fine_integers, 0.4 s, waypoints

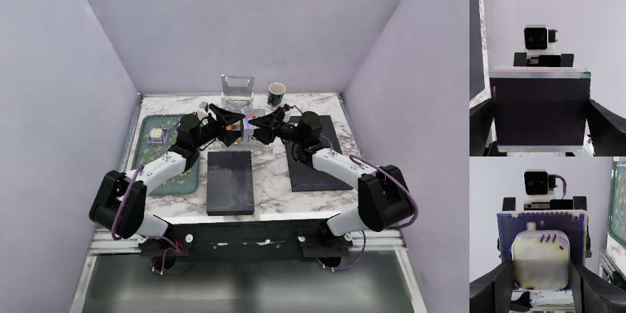R 335 -24 276, 49 87 -1, -2 0 -100, 51. L 345 21 275, 60 -80 -3, 4 -1 100, 88. Camera -111 45 851, 49 -1 -87, -1 -100 0
33540,-2444,27594,-15400,4132,-3822,5139,34509,2112,27523,15332,5323,4741,8793

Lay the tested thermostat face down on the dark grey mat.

34887,-11569,23832,-19200,3532,-5242,3228,37223,13388,24830,18433,4696,5760,8800
